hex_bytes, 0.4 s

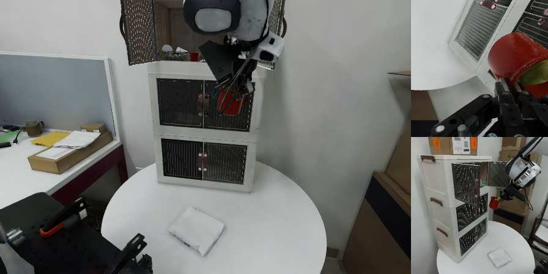R 107 129 633, 8 82 57, -35 -51 78, 7. Camera 624, 1 40 92, 100 -2 0

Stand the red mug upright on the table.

81662F99E8F6800807FEB
